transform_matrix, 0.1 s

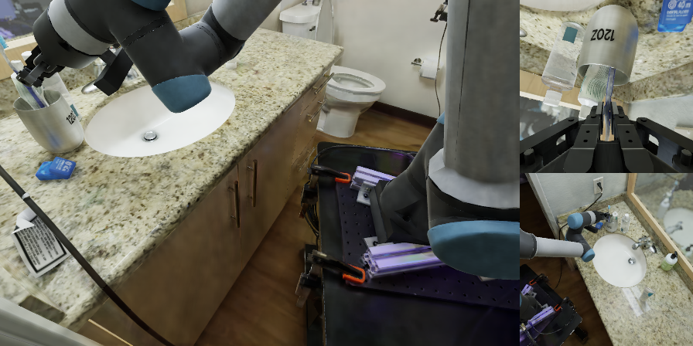R 728 -10 169, 85 -3 -52, -8 98 -18, 8. Camera 297 349 372, 7 -69 -72, -99 -13 4
matrix: -0.514 -0.076 0.854 0.728 -0.197 0.980 -0.032 -0.010 -0.835 -0.185 -0.519 0.169; gripper: 0.008

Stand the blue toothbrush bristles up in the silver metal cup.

matrix: -0.518 -0.077 0.852 0.725 -0.197 0.980 -0.031 -0.010 -0.832 -0.184 -0.523 0.147; gripper: 0.000
